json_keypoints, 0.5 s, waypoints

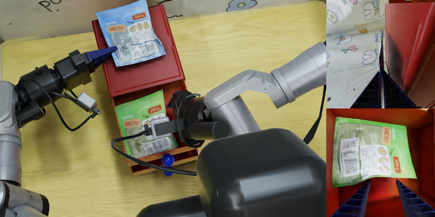R 311 31 183, 26 40 -88, 95 4 30, 55. L 489 136 250, 27 -96 -6, 1 6 -100, 6. Camera 48 109 1266, 26 -6 -96, -21 -98 0
{"right": {"points": [279.6, -16.7, 288.9, 275.2, 29.5, 172.0, 346.5, 32.6, 194.6]}, "left": {"points": [456.9, 251.0, 256.8, 489.0, 136.4, 236.5, 488.8, 134.7, 262.9]}}

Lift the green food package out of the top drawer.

{"right": {"points": [268.3, -29.4, 282.0, 268.6, 49.9, 184.3, 340.9, 39.3, 205.5]}, "left": {"points": [453.6, 250.9, 248.8, 485.1, 136.4, 228.9, 485.2, 134.7, 248.8]}}
